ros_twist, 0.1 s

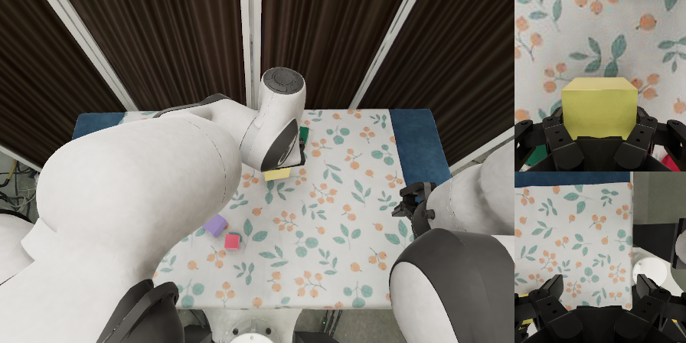R 326 -245 306, -1 -1 -100, -100 -2 1, 85. L 568 -40 76, 0 0 -100, -21 98 0, 67. Camera 242 -17 773, 39 3 -92, 5 -100 -2

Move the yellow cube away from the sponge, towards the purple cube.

right_twist: {linear: {x: 0.000, y: 0.000, z: 0.000}, angular: {x: 0.00, y: 0.00, z: 0.00}}
right_gripper: {position: 0.085}
left_twist: {linear: {x: -0.026, y: 0.067, z: -0.010}, angular: {x: -0.01, y: 0.01, z: -0.19}}
left_gripper: {position: 0.027}
